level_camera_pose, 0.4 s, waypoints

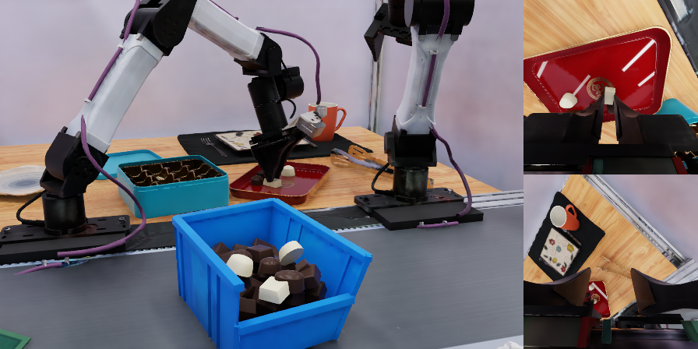R 303 96 1242, 21 74 64, 83 21 -52, 84. L 28 325 1091, 31 93 -21, -53 -1 -85, 20. Camera 354, 0 29 96, 100 0 0
R576524560521574564583521448084 L507581523531593479447499415020

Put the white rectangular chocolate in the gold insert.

L505573522531593481452498412008
